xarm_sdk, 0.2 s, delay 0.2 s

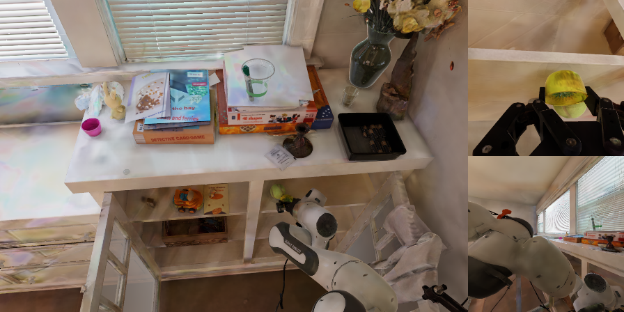R 707 -408 47, 65 -6 -75, 13 99 3, 57. Camera 229 1 1135, 56 -21 -80, -33 -94 1
arm.set_servo_cartesian([706.9, -407.5, 47.4, 177.6, 40.9, 171.1])
arm.set_gripper_position(541)

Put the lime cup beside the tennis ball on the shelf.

arm.set_servo_cartesian([716.2, -427.8, 29.1, 179.8, 41.9, 173.2])
arm.set_gripper_position(160)
